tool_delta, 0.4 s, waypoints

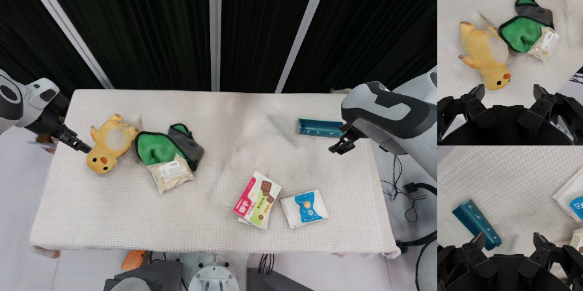R 396 721 311, -19 98 6, -56 -6 -83, 85. L -396 659 270, 30 95 -11, 74 -31 -60, 85. Camera 851, 1 93 37, 100 -1 0

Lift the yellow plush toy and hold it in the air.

R494380529492484444500 L502437561487499471500
